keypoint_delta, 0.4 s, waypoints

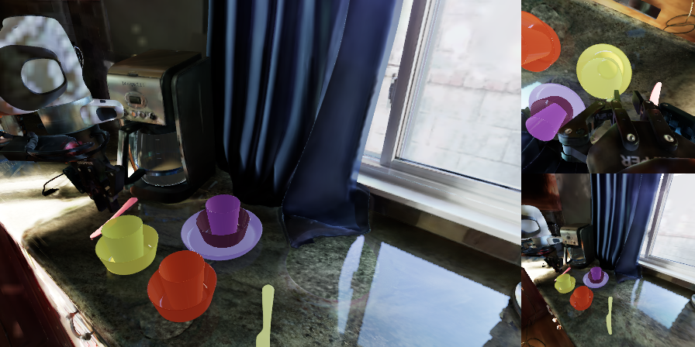R -307 365 546, 15 99 -1, -93 14 33, 27. Camera 481, 1 47 88, 100 -1 0

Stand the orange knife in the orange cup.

R458577564493504551456490549
